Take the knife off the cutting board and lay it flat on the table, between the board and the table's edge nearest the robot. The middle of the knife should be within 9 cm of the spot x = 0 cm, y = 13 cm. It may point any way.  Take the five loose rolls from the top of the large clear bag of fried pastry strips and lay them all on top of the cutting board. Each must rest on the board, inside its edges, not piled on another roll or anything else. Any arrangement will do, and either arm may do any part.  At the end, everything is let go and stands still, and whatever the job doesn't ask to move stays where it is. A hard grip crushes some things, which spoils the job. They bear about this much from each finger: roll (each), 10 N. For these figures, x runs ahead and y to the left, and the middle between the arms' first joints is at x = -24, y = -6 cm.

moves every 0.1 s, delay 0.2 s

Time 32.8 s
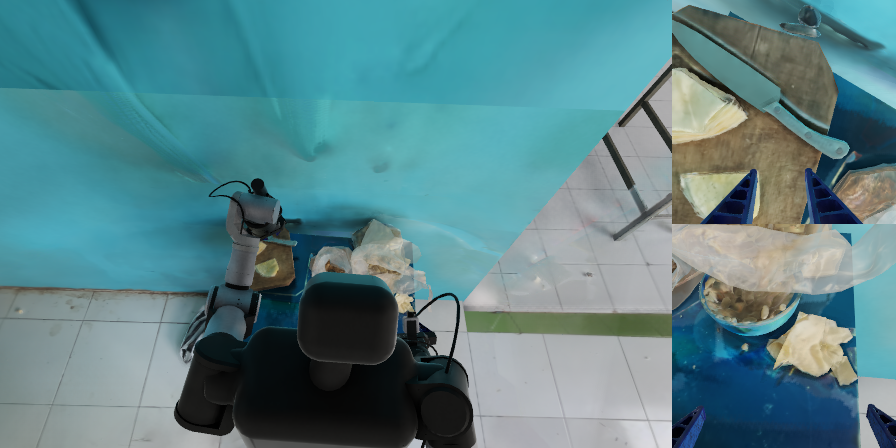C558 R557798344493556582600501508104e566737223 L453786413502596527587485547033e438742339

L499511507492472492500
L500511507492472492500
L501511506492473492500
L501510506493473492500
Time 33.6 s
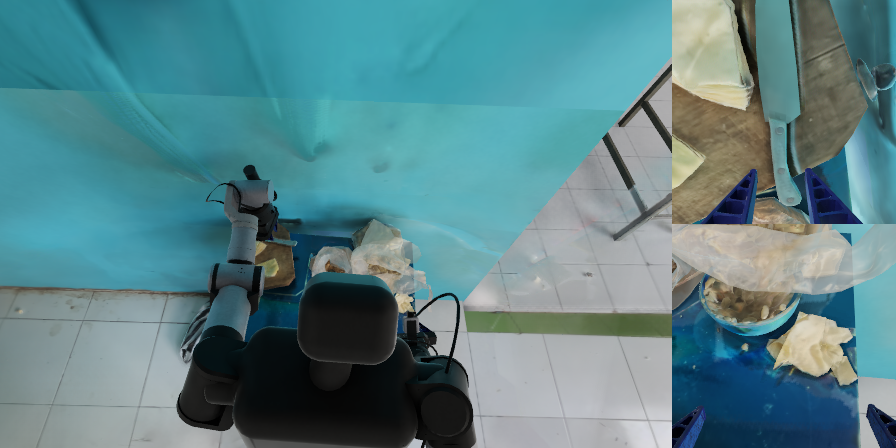C558 R557798344493556582600501508104e566737223 L453794419508599509526489596033e442728348

L498501500
hold
hold
hold
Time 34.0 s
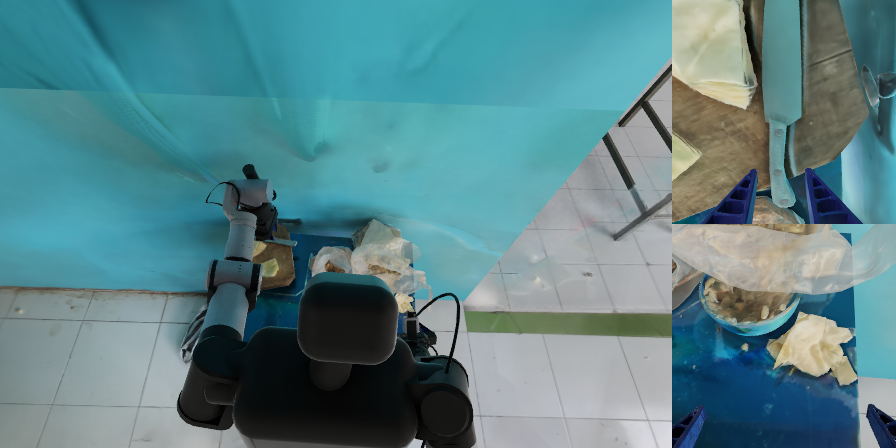C558 R557798344493556582600501508104e566737223 L453795419509599509522490597033e441726349

hold
L500508500
L499516500
L500521499499499500500
L501521499
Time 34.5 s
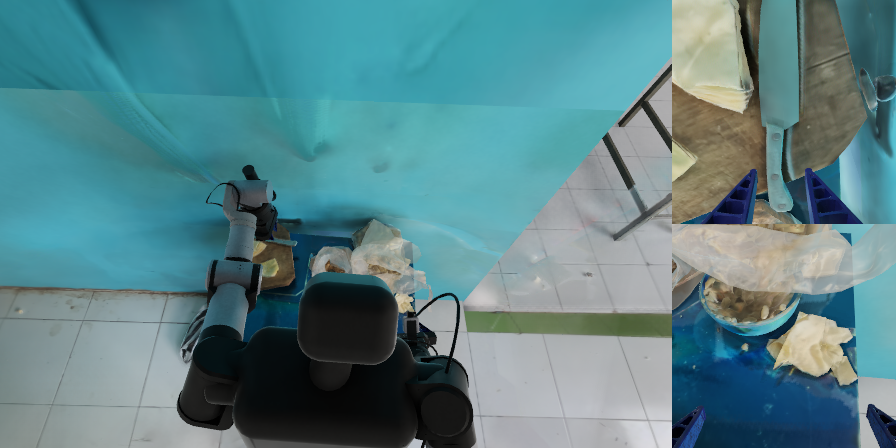C558 R557798344493556582600501508104e566737223 L452796420509599509521489597033e441726349

L502515499
L501511499
L502505500
hold
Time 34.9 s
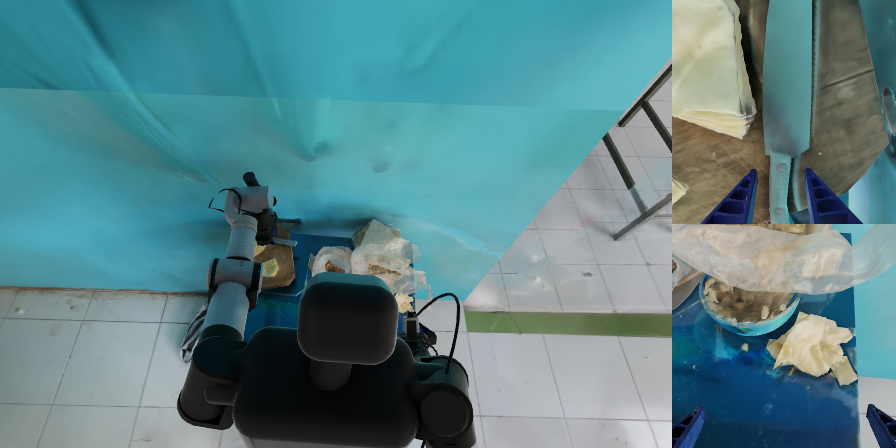C558 R557798344493556582600501508104e566737223 L452803419509599509520490597033e442725350

L501500500500500500467
L500500500500500500467
L500500500500500500482
L500500500500500500485
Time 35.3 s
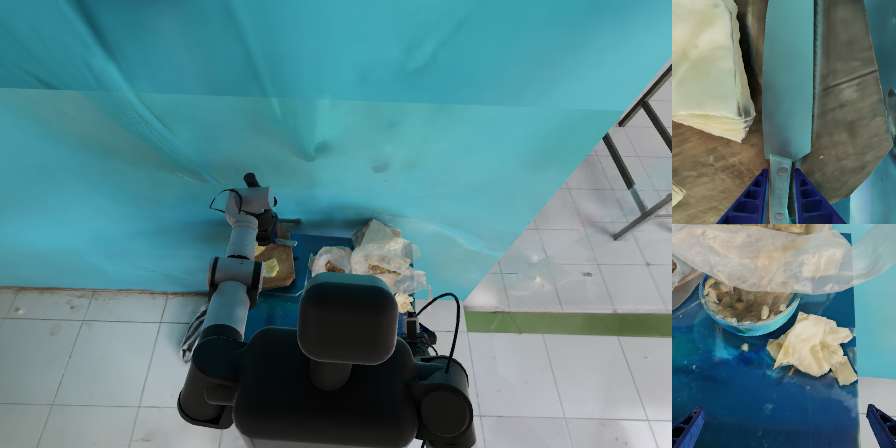C558 R557798344493556582600501508104e566737223 L453804419509599509520490597018e442724350

L500500500500500500485
L500500500500500500485
L500492500
L500484500
L501474501
L500469501
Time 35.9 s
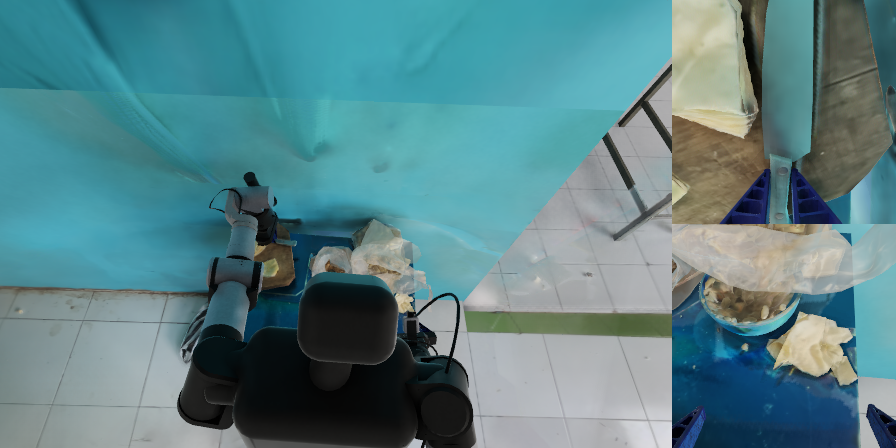C558 R557798344493556582600501508104e566737223 L452802419509599508520490597015e442724350

L500472503
L499478503
L500488501
L500495501
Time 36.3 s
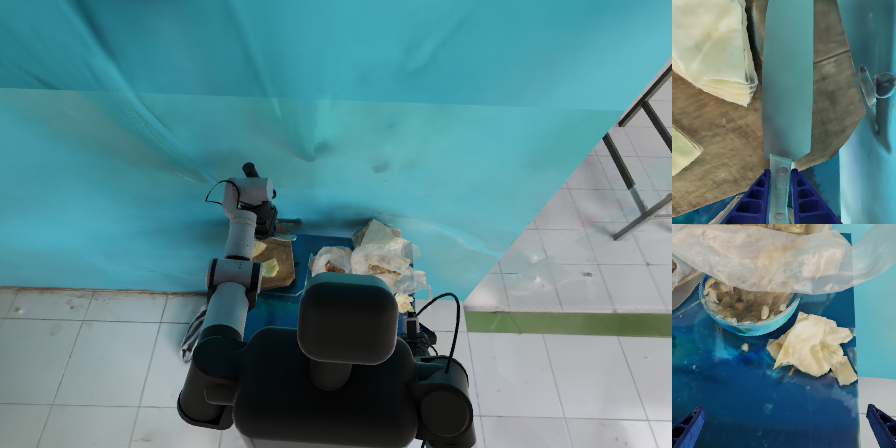C558 R557798344493556582600501508104e566737223 L453792419508599508521490597015e441725350

hold
hold
L502500487500503499490
L503500473500506499490
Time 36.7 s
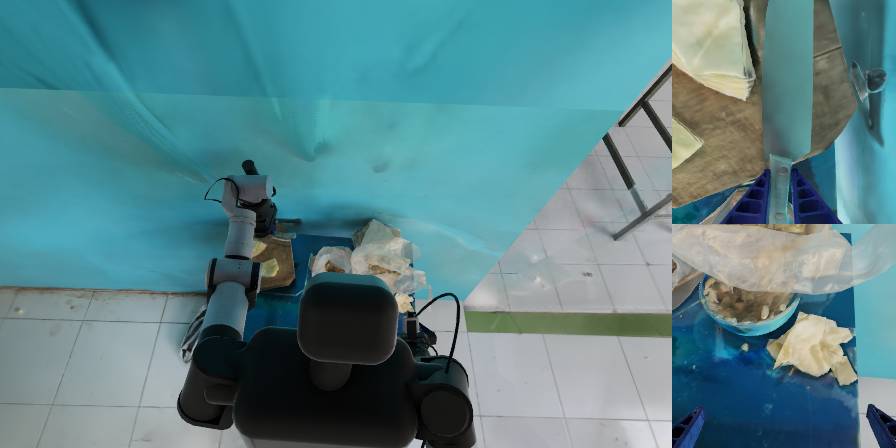C558 R557798344493556582600501508104e566737223 L453790419508599509521490597015e441724350

L506503456500510500490
L508502445501513500490
L503505437501516503490
L503506435500517503490
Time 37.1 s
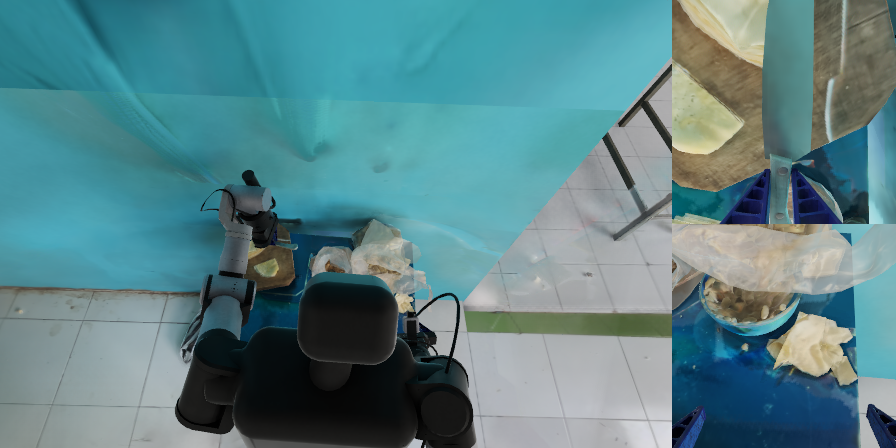C558 R557798344493556582600501508104e566737223 L455790406512599507529489595015e433737342

L507504436500516501490
L507504436501515501490
L508505436500515501490
L508506435500516500490e472501468
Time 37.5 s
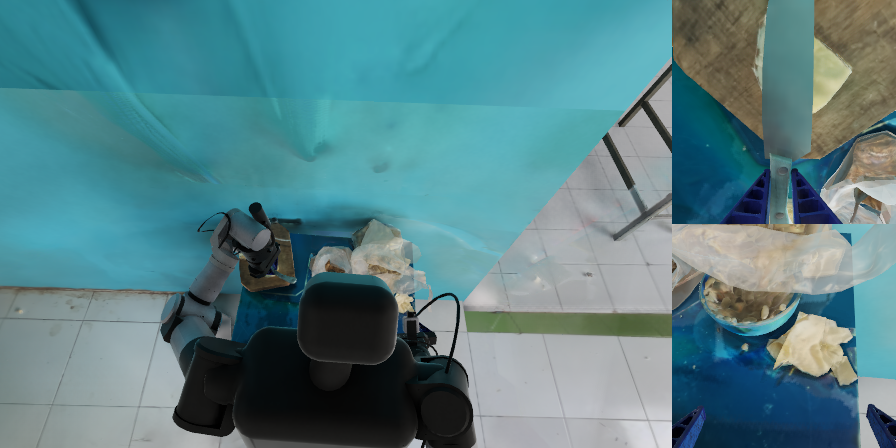C558 R557798344493556582600501508104e566737223 L456791383512599505547490588015e414742329

L506515438500515500490e473500465
L504525440500514500490
L502537451500511500490
L500546461499509500490e486500469
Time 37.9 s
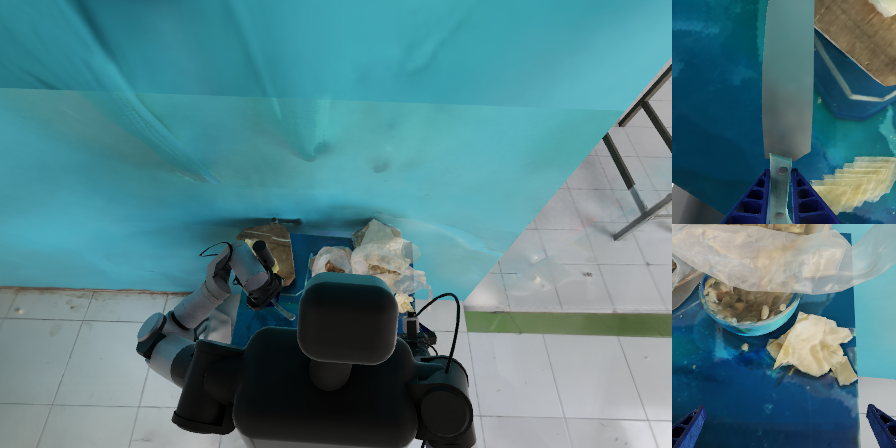C558 R557798344493556582600501508104e566737223 L458795358512599504565489576015e402744316

L499540475498505501490e490497483
L497531487
L499522496
L500518497
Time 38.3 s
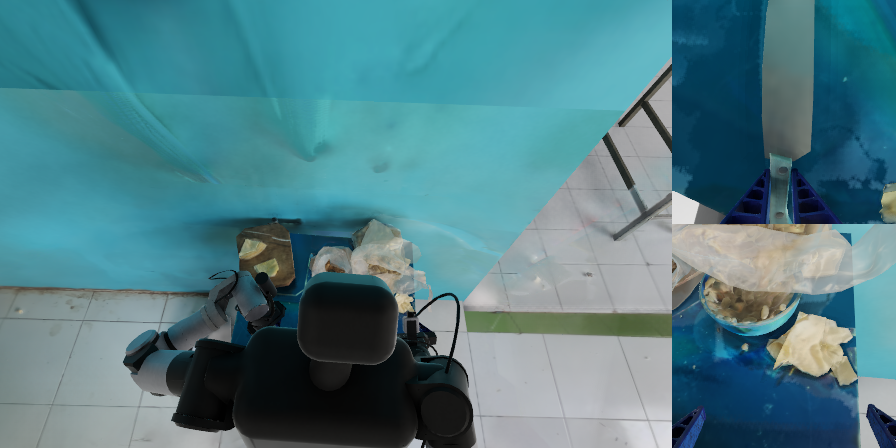C558 R557798344493556582600501508104e566737223 L458811342512599502574490567015e396745304

L500510499
L500504498
L501501499500501499521
L501500499500501499521
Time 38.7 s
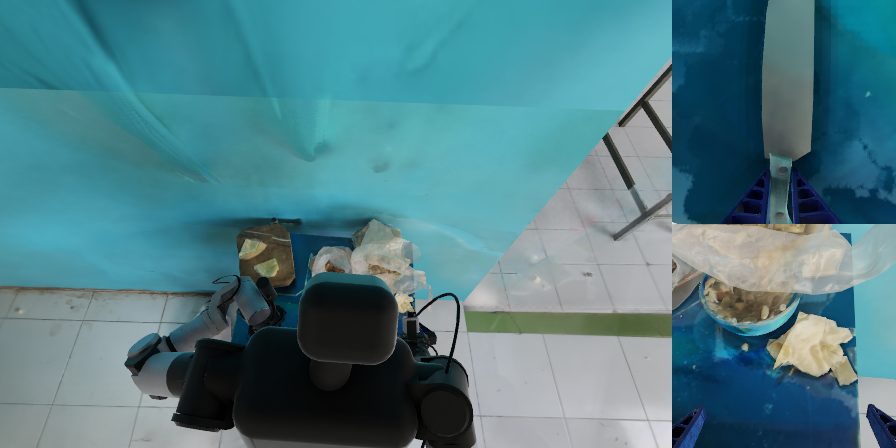C558 R557798344493556582600501508104e566737223 L458818341512599501574490567015e397746302

L500500499500500500516
hold
hold
hold
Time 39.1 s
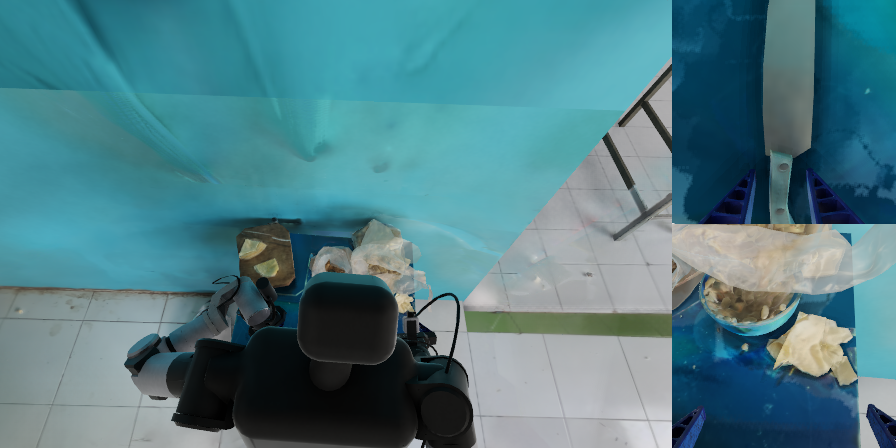C558 R557798344493556582600501508104e566737223 L458818341513599502574490566034e397746302

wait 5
L499487501
L499473502
L507459511505508501500
L514452517508517503500
L521460522511524504500e506481548
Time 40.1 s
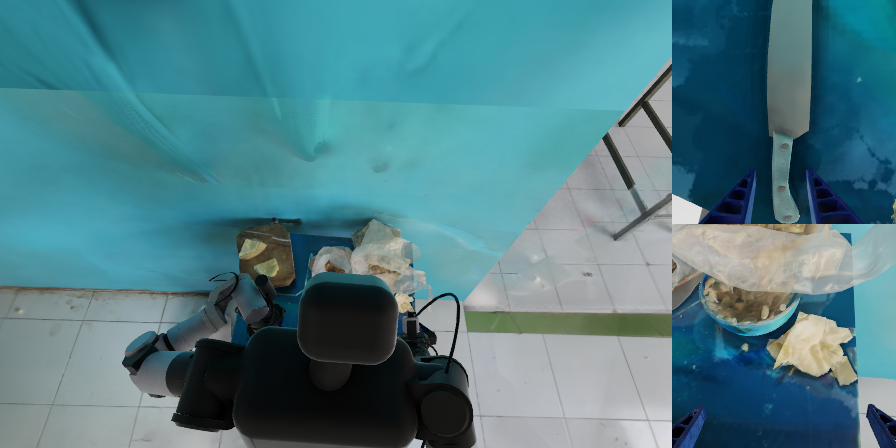C558 R557798344493556582600501508104e566737223 L458813341512599501574490566034e396745303

L524472523513527505500e510479548
L524478521512529506484
L524479522512529506484
L529479525513528506491
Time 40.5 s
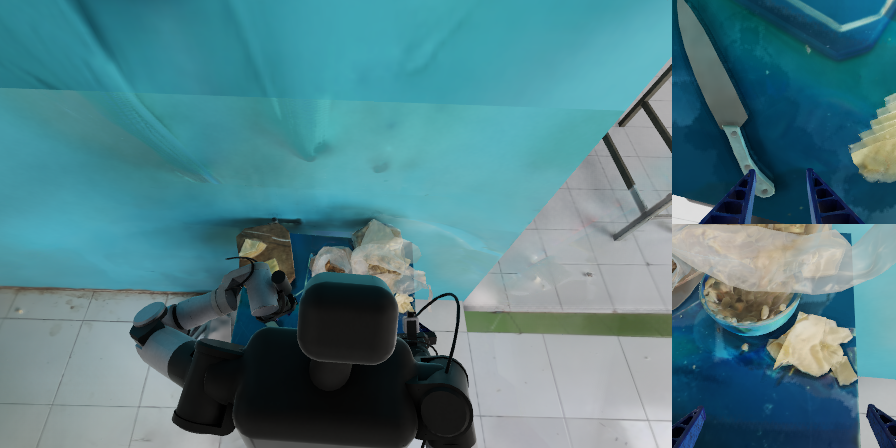C558 R557798344493556582600501508104e566737223 L466797349508599514593488533031e400738321

L532478527514528505500e521475539
L539477533512523503500e525471540
L542477538510517502500
L549480539506504497500
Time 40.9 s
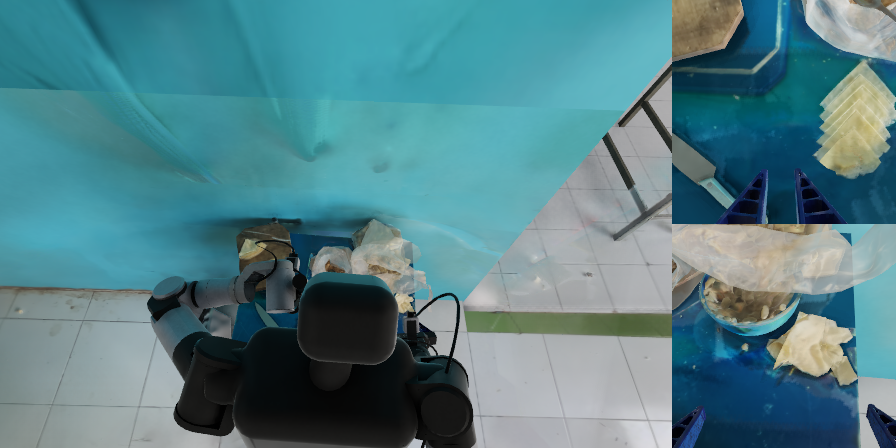C558 R557798344493556582600501508104e566737223 L479788359510595529599492492019e410732335

L549484540502494494500
L549486541499487492500e542486522
L549487541498484491500e543484520
L552490536498486493500
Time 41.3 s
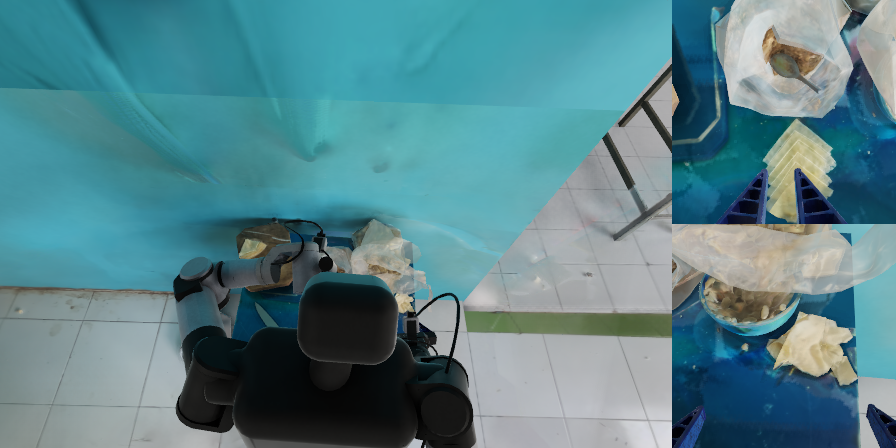C558 R557798344493556582600501508104e566737223 L499781374515593535599488488019e426727346

L555494531498488494500
L554501523499493496500
L550509516500497499500
L530517510
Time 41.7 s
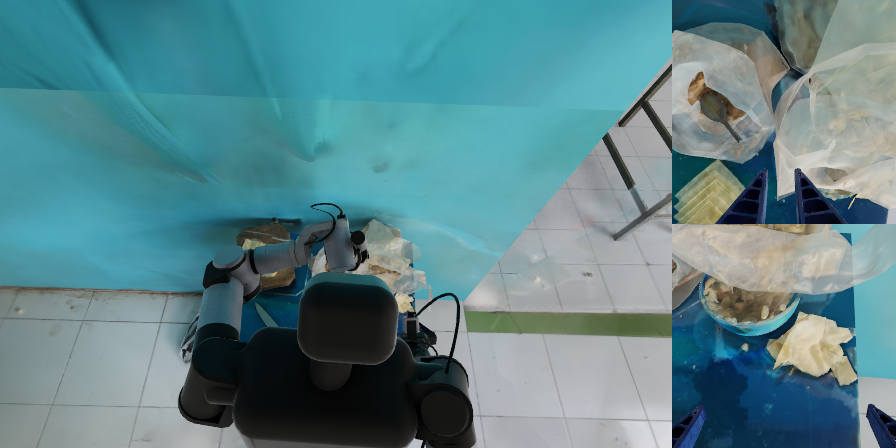C558 R557798344493556582600501508104e566737223 L518778386518592535598479505019e443723350

L512521509
L502514506
L502505500
hold
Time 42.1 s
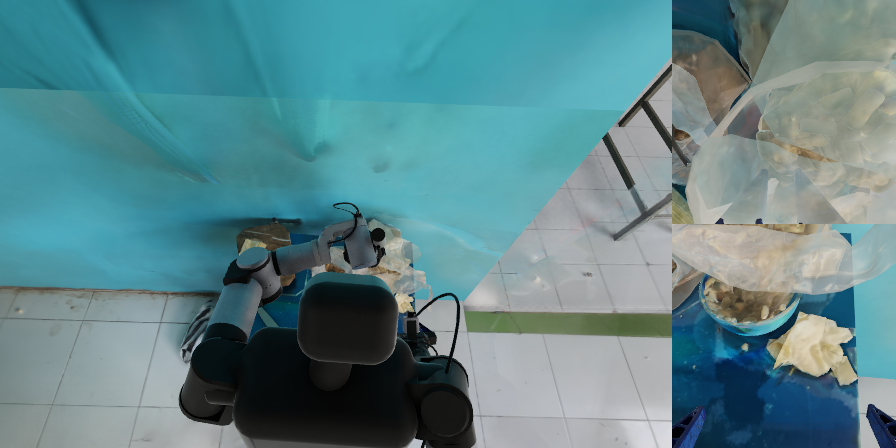C558 R557798344493556582600501508104e566737223 L532783391518592536597478508019e457723349

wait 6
L501504502
L502508504
L502511504
L501511503
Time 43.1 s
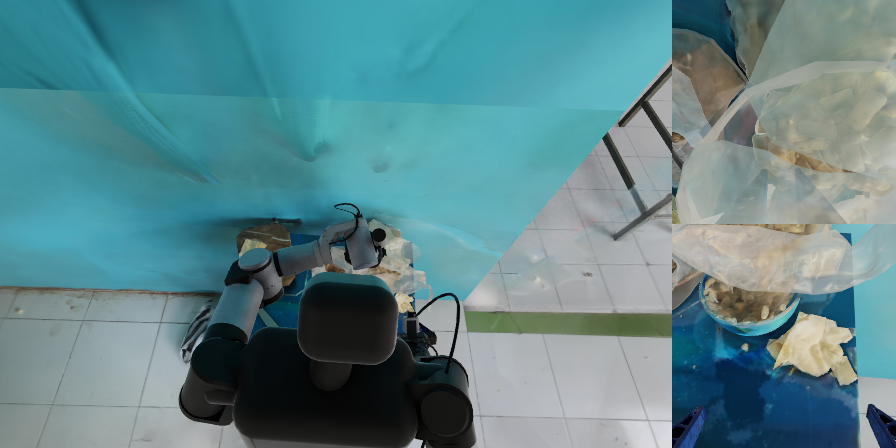C558 R557798344493556582600501508104e566737223 L533785392518592535597478508019e458723349

L500509502
L500508502e499495502
L500505501e498493503
L498502502
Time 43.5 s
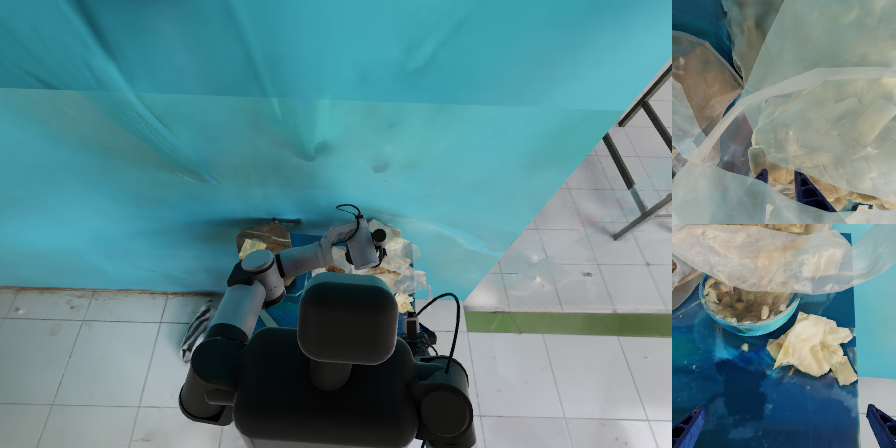C558 R557798344493556582600501508104e566737223 L534789393518592535597478508019e460724348

L498501501
L498501500
L498501500499500500491
L498501500500500500491
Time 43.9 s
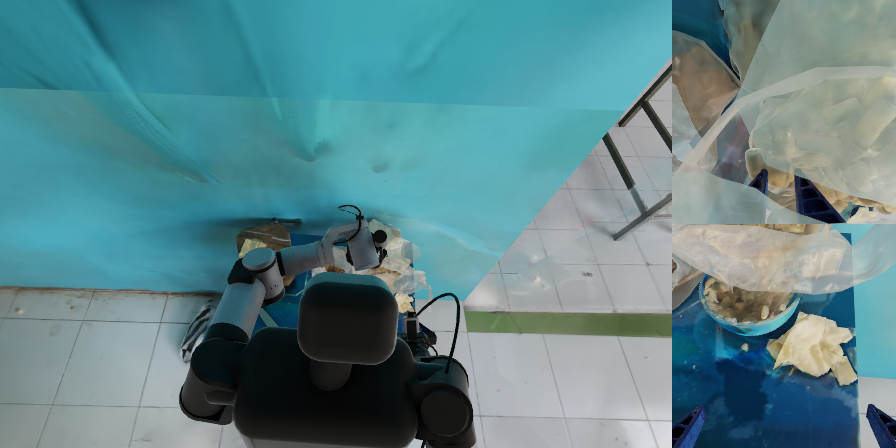C558 R557798344493556582600501508104e566737223 L534790393518592535597478508019e460722349

L498501501500500500495
L499501500
hold
hold
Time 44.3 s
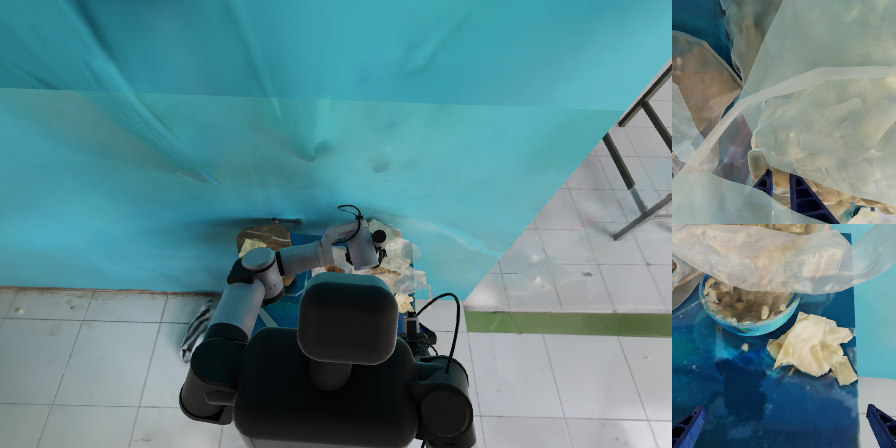C558 R557798344493556582600501508104e566737223 L534790393518592535597478507013e459722349

L499492500
L499484500
L501477500501501496500
L501475498501502494500
L500485498501502496500
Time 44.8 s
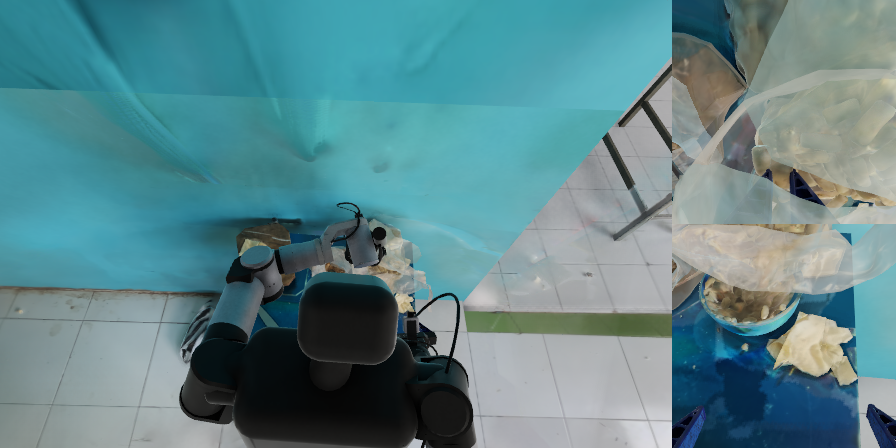C558 R557798344493556582600501508104e566737223 L533786393519592535597477508013e459721350

L502495498
hold
Le500495502
Le500495502
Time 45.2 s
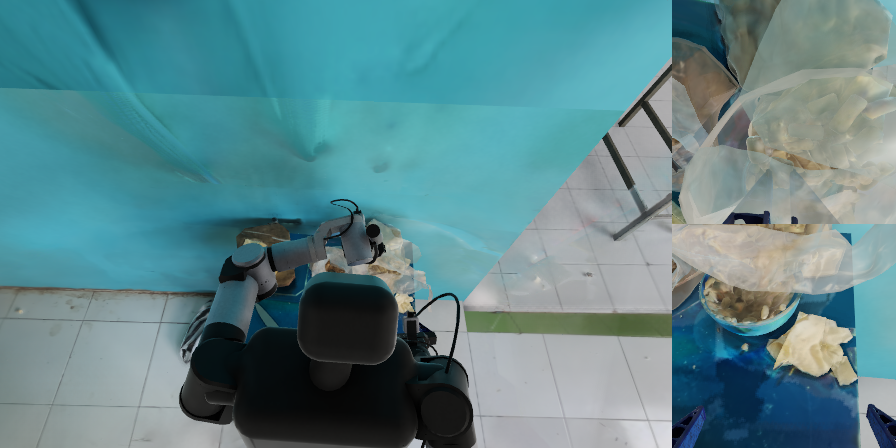C558 R557798344493556582600501508104e566737223 L533781393523591535596473506013e455720351

hold
hold
hold
L487500503499499501500
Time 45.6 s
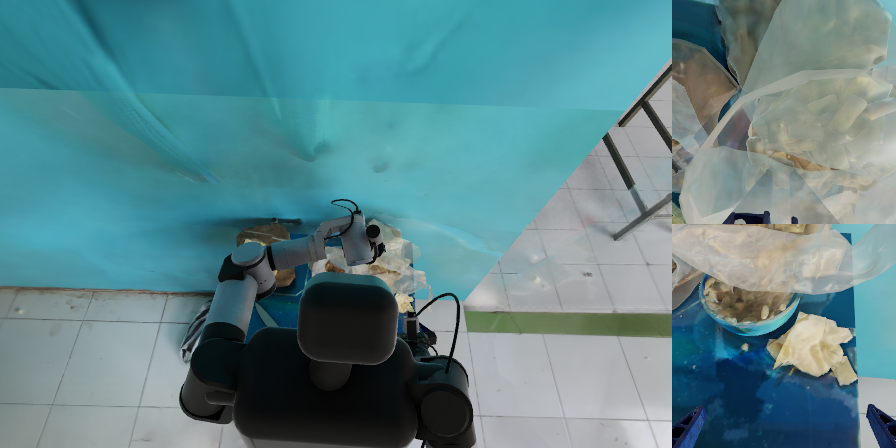C558 R557798344493556582600501508104e566737223 L533781393523591535596473506013e453719351

L474500507499499502500
L454501513499498504500
L443501514498498505500
L437501516498497505500
L439501516498497505500
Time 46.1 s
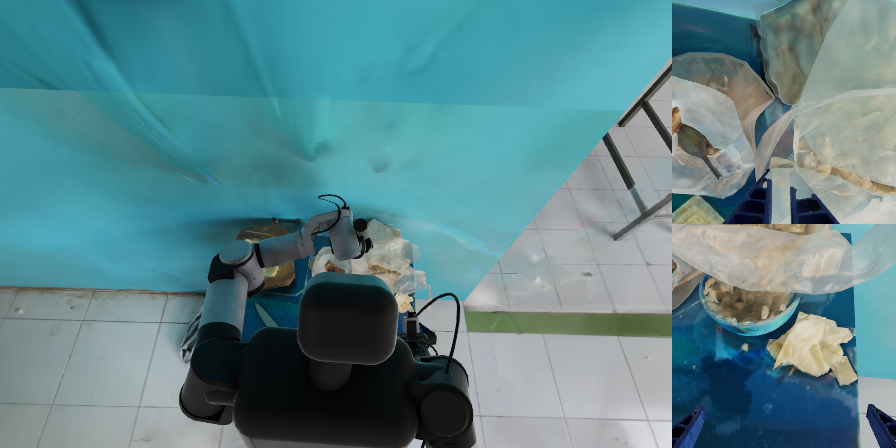C558 R557798344493556582600501508104e566737223 L523781396520592535597476507013e447719352

L438501516498498505500e468502494
L438501516498498505500e470503492
L438503516498497505500
L439503516498497504500
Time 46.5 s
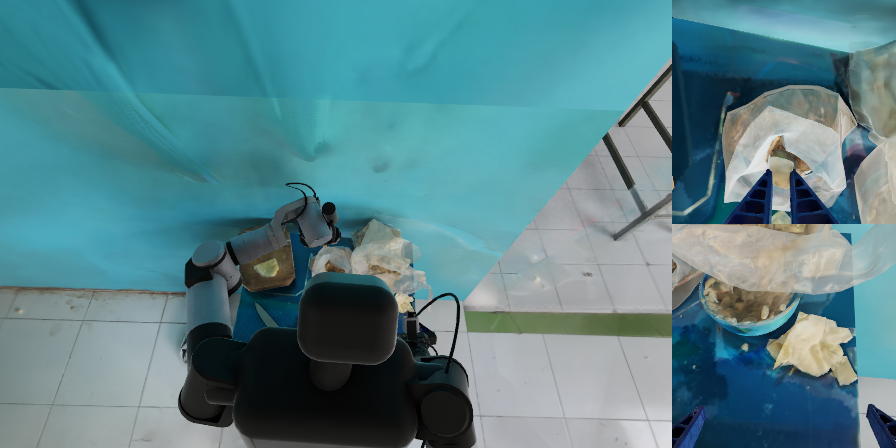C558 R557798344493556582600501508104e566737223 L497782404511594533598485509013e432718351

L443510514498497503500
L447516512499497503500
L456526508
L461531507
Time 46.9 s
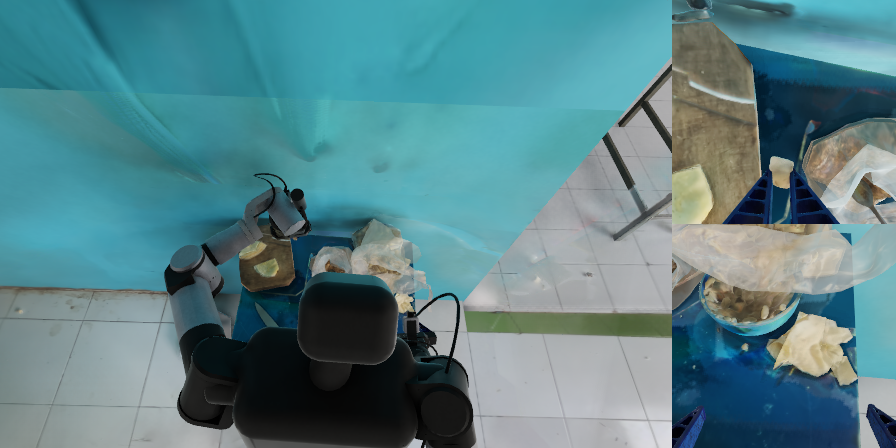C558 R557798344493556582600501508104e566737223 L470784412504595532599492513013e420717348

L469530504
L474526503e496514492
L487514502e500510496
L497505500
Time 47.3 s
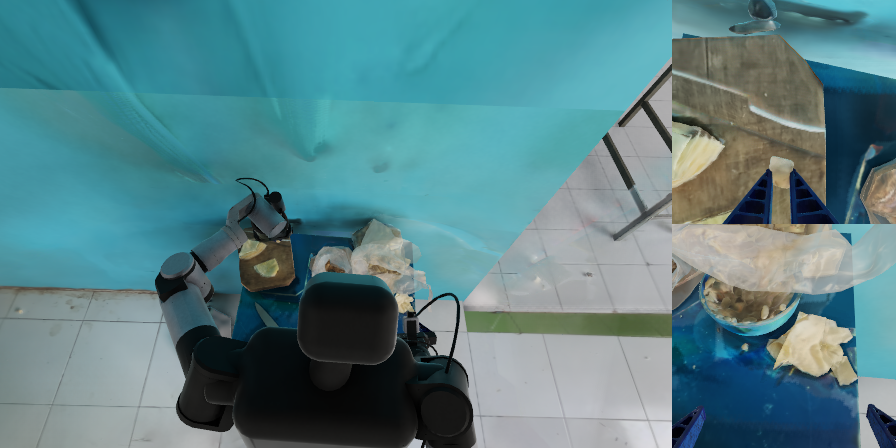C558 R557798344493556582600501508104e566737223 L455796415502595531599493514013e415720345

L502499501
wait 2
L501505501
L501511500
L500514499
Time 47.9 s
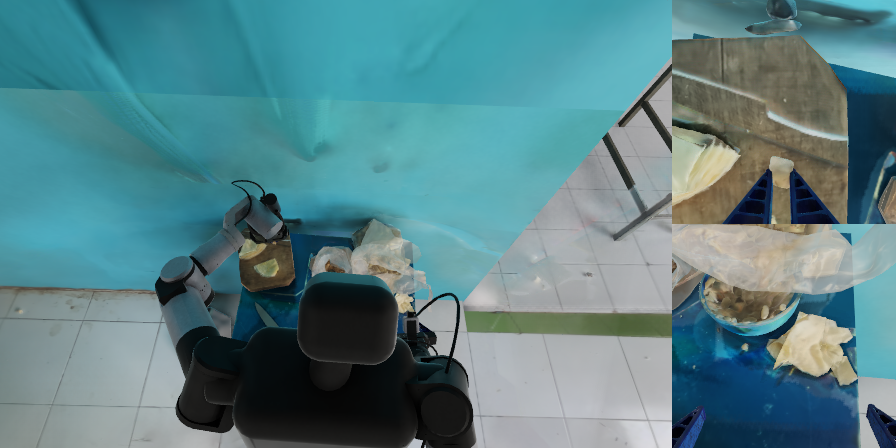C558 R557798344493556582600501508104e566737223 L453798416502595531599493514013e415723343

L499513499
L499508499
L499506499
L499504499499500501509
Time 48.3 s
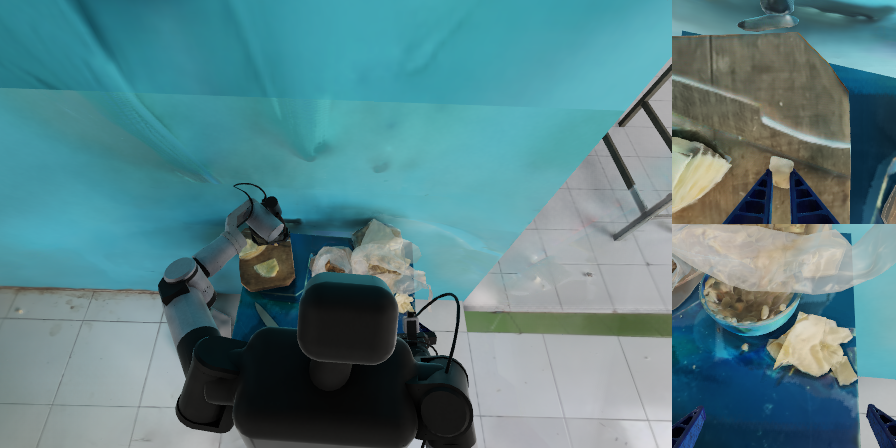C558 R557798344493556582600501508104e566737223 L454802416503595531599492514013e416725343

L499503499499500501509
L499501500500500500506
hold
hold
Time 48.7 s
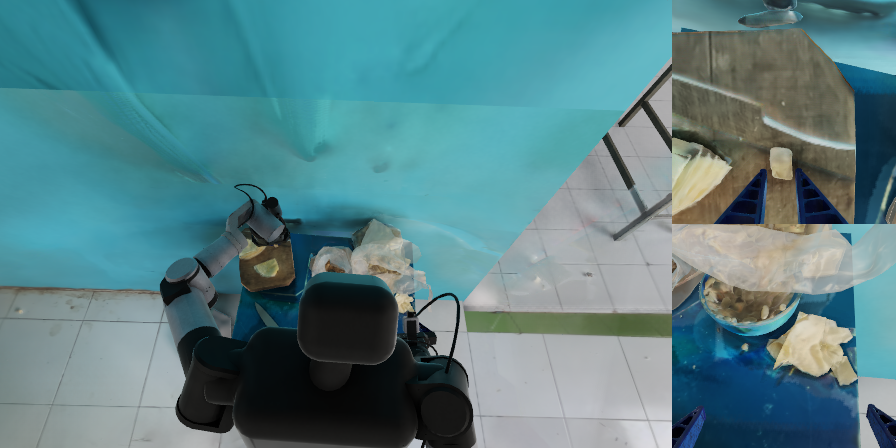C558 R557798344493556582600501508104e566737223 L454803416502595531599493515020e416725343

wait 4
L500487498
L500473498
L515460495503504499500
L529455490505507498500
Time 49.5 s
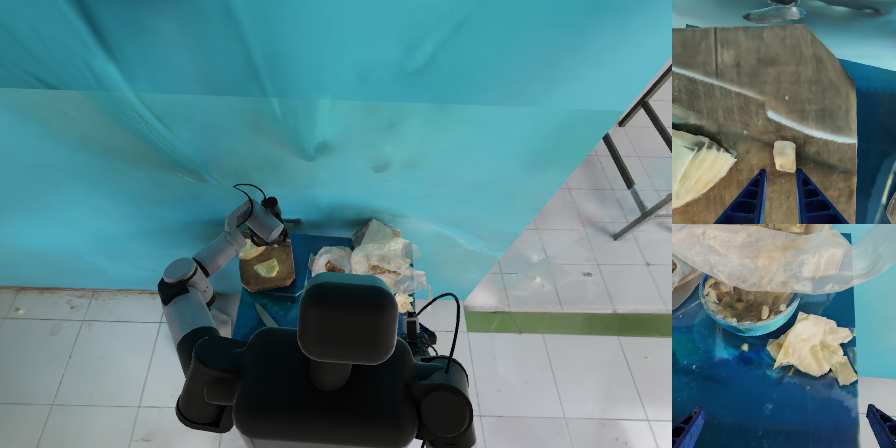C558 R557798344493556582600501508104e566737223 L453802415502595530599493515021e415724343

L547468484507512497500
L557482482509515496500
L562490477510516496500e506516496
L562491476510516496500e510519497
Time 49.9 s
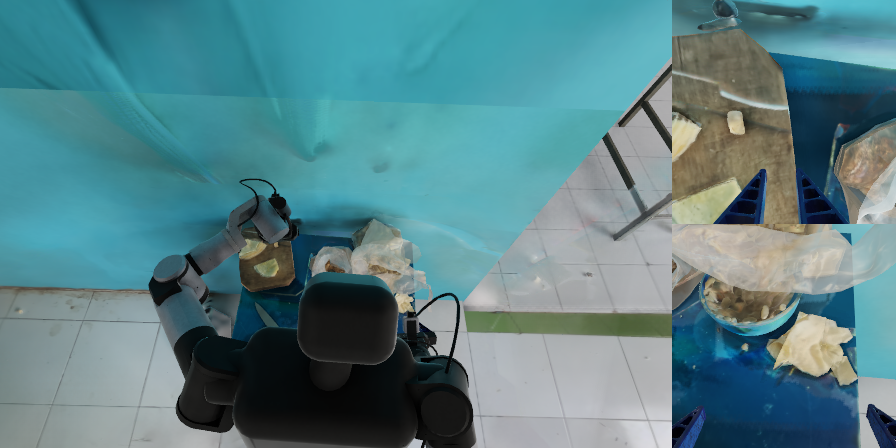C558 R557798344493556582600501508104e566737223 L466786410509592537599489502021e412721343

L563490476509516495500
L562490477509516495500
L562491477509516495500
L562490477509516496500
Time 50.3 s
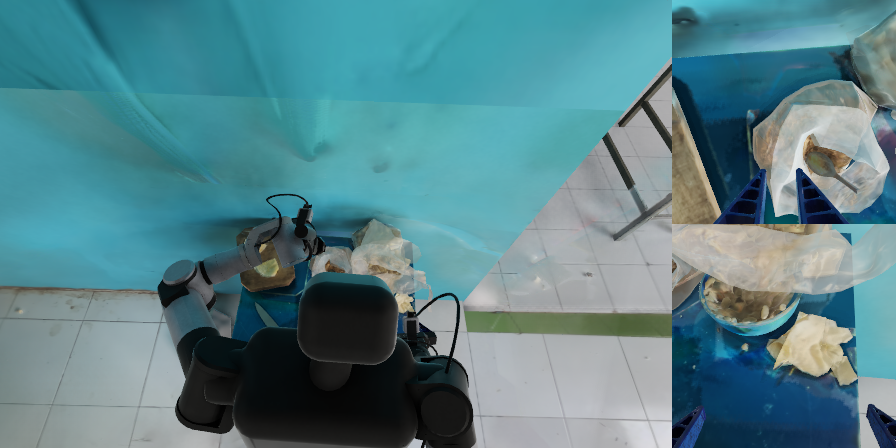C558 R557798344493556582600501508104e566737223 L491782400524585546596485478021e416726342

L562492478509515496500
L563494479508514496500e534519501
L563500482506511497500e540520500
L563505485505509497500
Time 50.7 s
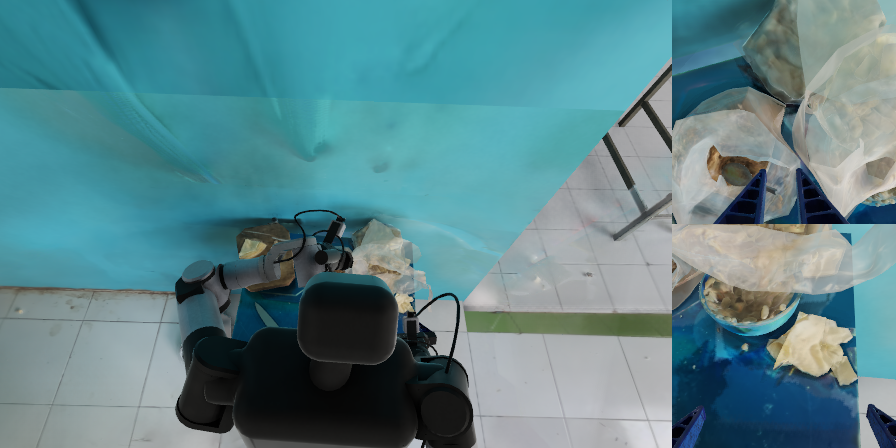C558 R557798344493556582600501508104e566737223 L513779392538578550589483458021e424730344

L557510491505507498500
L552513495504506499500
L534516504502503500500
L519517510
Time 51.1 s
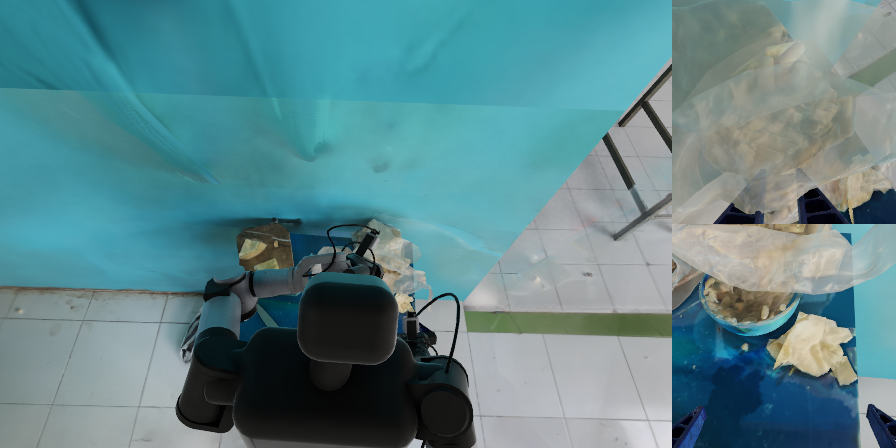C558 R557798344493556582600501508104e566737223 L540781384549571550581483443021e442737343

L506511509
L503503502
L502499501
L502499500
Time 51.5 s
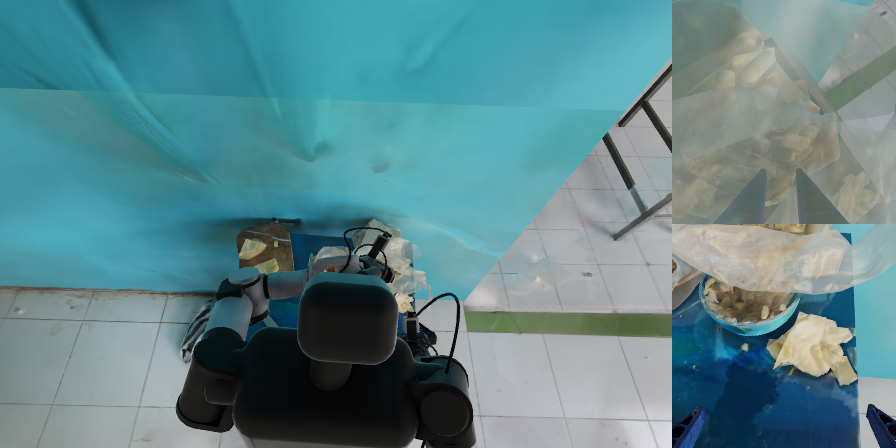C558 R557798344493556582600501508104e566737223 L548786386550571550580484442021e449738342

hold
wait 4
L502502502
L504505504
L505506506
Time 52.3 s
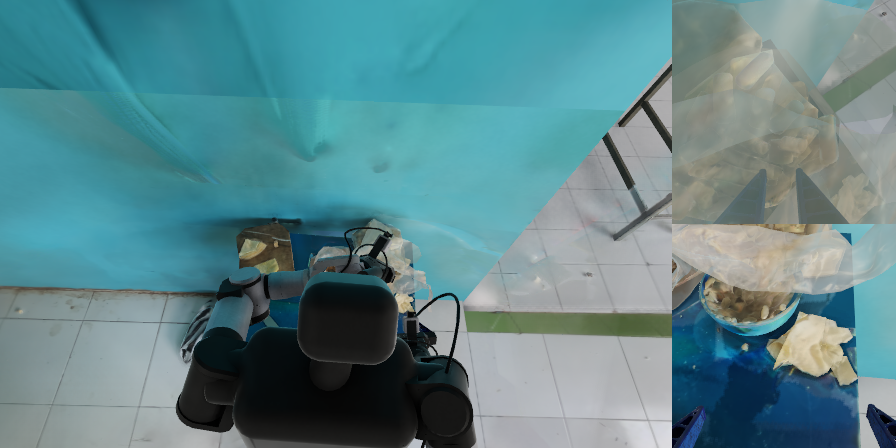C558 R557798344493556582600501508104e566737223 L548786386550571550580484442021e450738342

L504507505
L503505504
L502505503e501492505
L501503502e500491506
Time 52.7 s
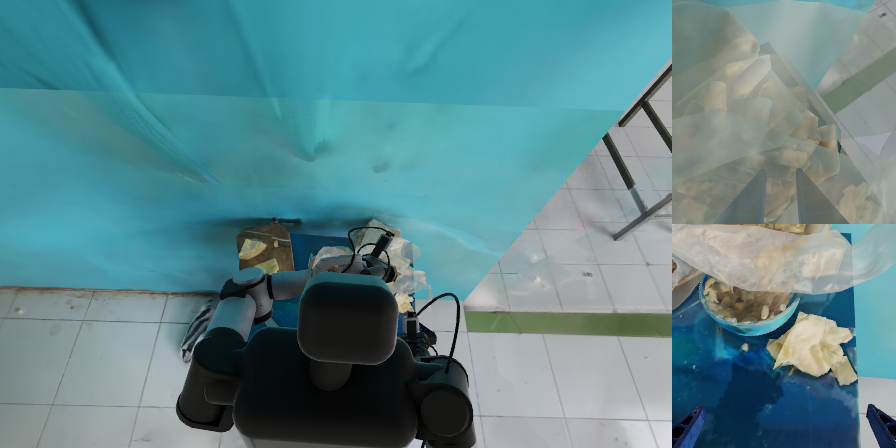C558 R557798344493556582600501508104e566737223 L550788388550571550580484442021e452738342

L499502502
L498501501
L499501501
L499501501499500500492
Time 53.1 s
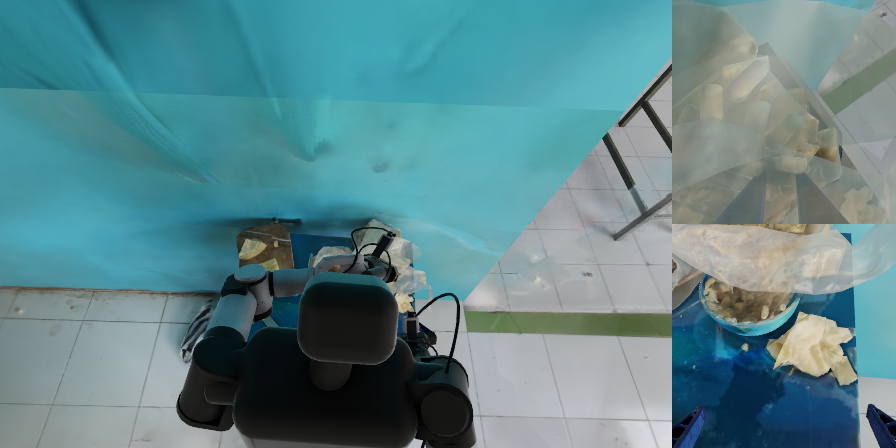C558 R557798344493556582600501508104e566737223 L551789389550571550580484442021e452736343

L499501501499500500492
L499500501500500500495
hold
hold
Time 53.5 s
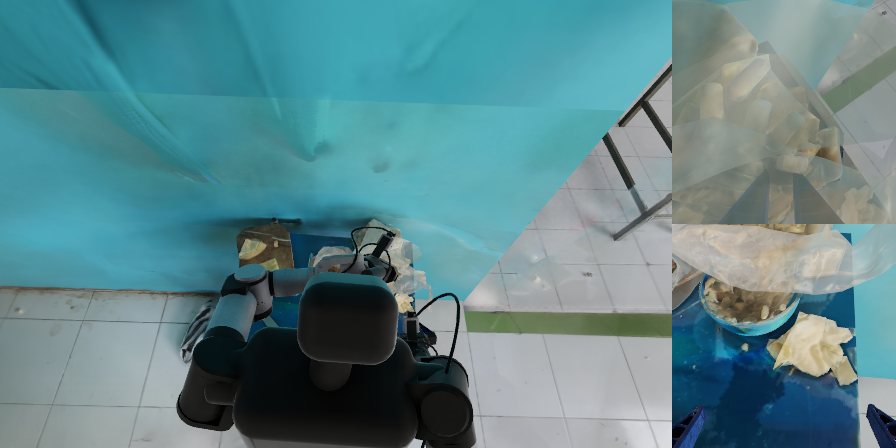C558 R557798344493556582600501508104e566737223 L551790389550571549580484442017e452735344

hold
L500492500500500500507
L500484500
L500479499499502497500
L498479497498504496500
L498488498499503497500
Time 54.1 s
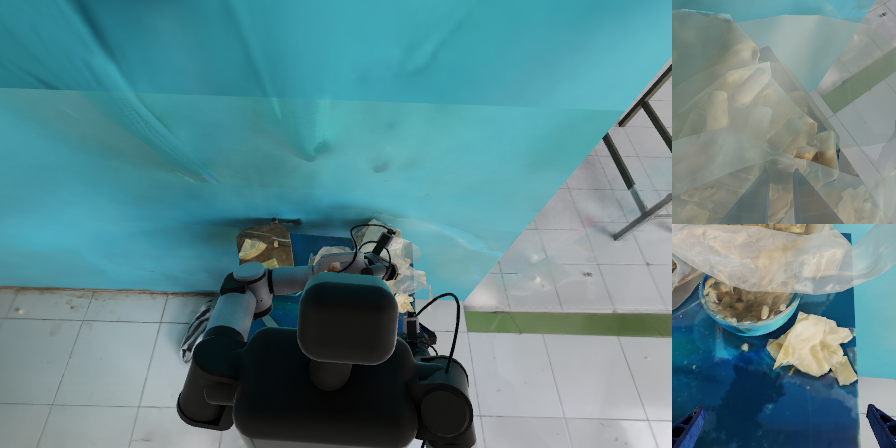C558 R557798344493556582600501508104e566737223 L551786389551571549579483441017e451734344

L501495499
Le499496502
Le500496502
hold
